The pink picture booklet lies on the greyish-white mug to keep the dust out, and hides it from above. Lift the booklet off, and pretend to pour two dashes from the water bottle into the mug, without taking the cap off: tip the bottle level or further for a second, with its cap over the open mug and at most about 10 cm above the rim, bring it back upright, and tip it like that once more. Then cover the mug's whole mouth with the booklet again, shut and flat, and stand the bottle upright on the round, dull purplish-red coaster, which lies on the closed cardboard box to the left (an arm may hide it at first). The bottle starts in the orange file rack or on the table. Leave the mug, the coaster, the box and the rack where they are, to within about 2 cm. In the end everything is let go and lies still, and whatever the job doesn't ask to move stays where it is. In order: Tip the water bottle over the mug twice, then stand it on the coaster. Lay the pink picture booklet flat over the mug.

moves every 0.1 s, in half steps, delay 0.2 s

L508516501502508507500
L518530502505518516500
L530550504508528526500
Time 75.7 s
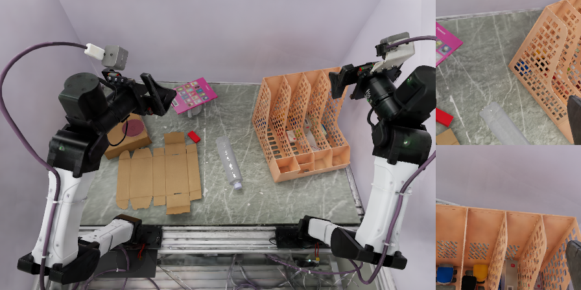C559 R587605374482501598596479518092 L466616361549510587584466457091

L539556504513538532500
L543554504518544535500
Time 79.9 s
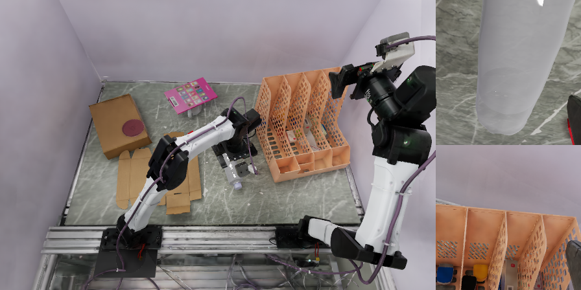C559 R587605374482501598596479518092 L521715371511599499408510462091

L494520492498514518500
L493518489496514518500
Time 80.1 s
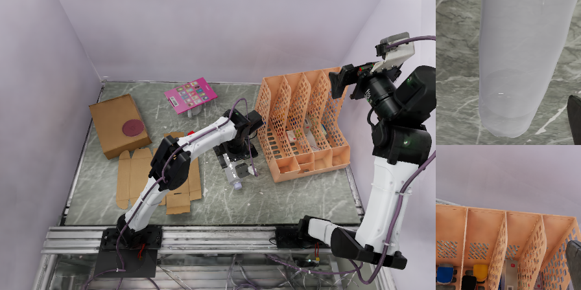C559 R587605374482501598596479518092 L522716371508600500407508465091

L489514488497510516500
L485508487496508513500
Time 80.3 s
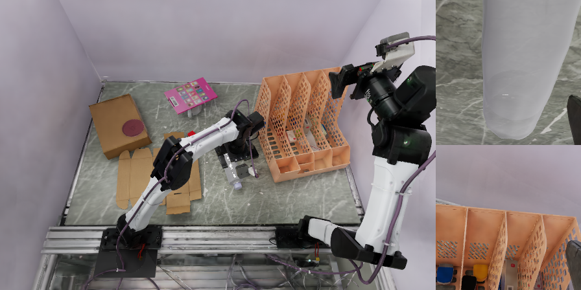C559 R587605374482501598596479518092 L523717372506600501406506467091

L487504487496506511500
L487502487495504509500
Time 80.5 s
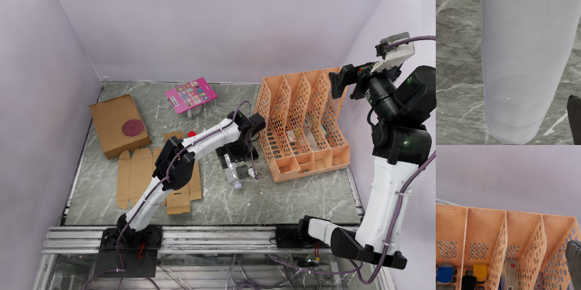C559 R587605374482501598596479518092 L523718372504600501405504469091

L487502487495504509500
L489504488495504509500
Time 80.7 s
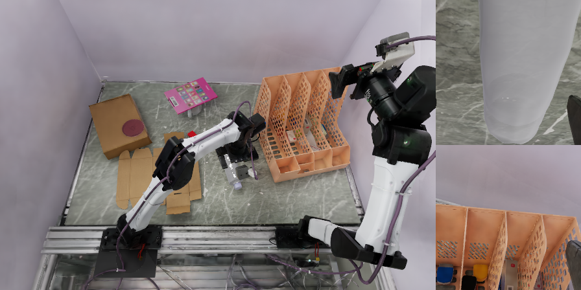C559 R587605374482501598596479518092 L523718372504600501405504469091

L491504491496504507500
L494504494
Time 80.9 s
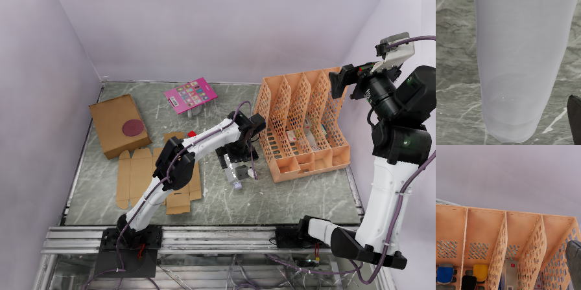C559 R587605374482501598596479518092 L522718371502600500405502470091

L497502497
hold
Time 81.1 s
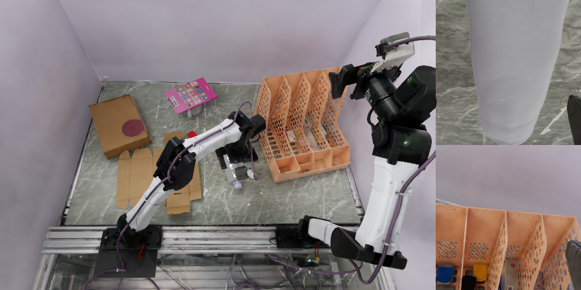C559 R587605374482501598596479518092 L521719370500600499404500471091

hold
hold
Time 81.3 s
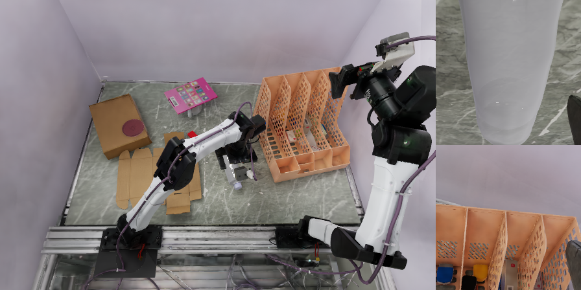C559 R587605374482501598596479518092 L521719370499600498404499471091

hold
L503516484501502496500
L506530468504506495500
L506548470504506495500
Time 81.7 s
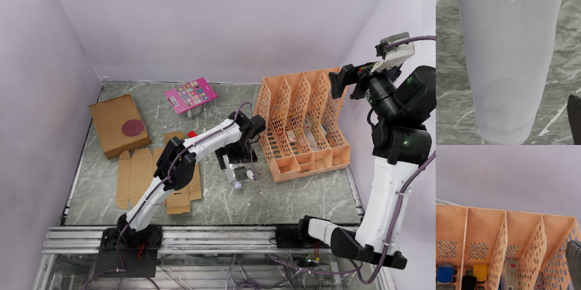C559 R587605374482501598596479518092 L521719370499600498404499471091

L515538486508504490500
L526516511512502483493
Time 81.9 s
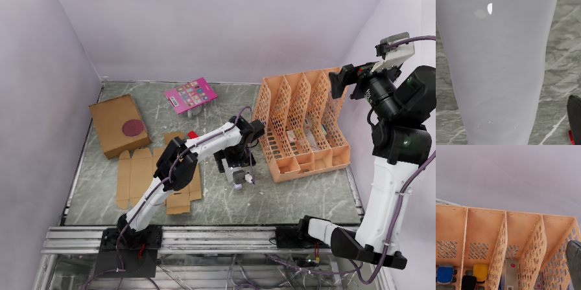C559 R587605374482501598596479518092 L519725366495600495404494473091

L523510520513500481493
L518498516511500485460
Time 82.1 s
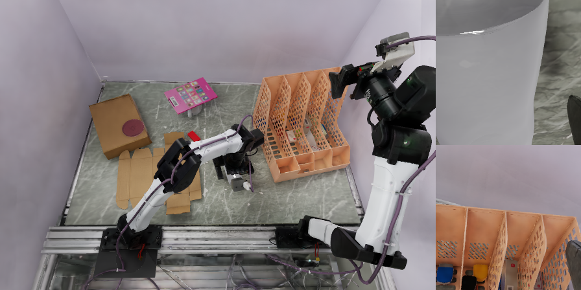C559 R587605374482501598596479518092 L519731363494600494403493475090

L513488513509498486460
L509486509508498490460
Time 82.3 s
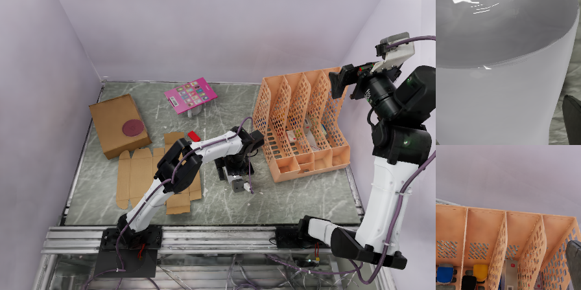C559 R587605374482501598596479518092 L521733364496600496403496475080

L504484508504498493460
L503484505504498493460
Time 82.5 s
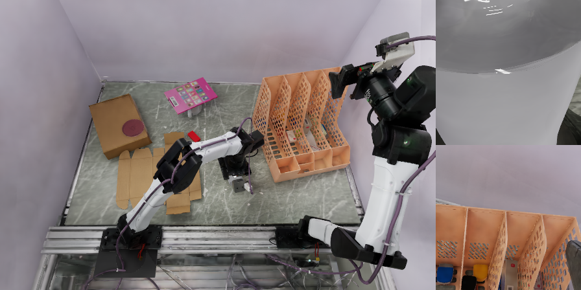C559 R587605374482501598596479518092 L521733364498600497403497476058

L502484507504498493460
L497456508503494491490
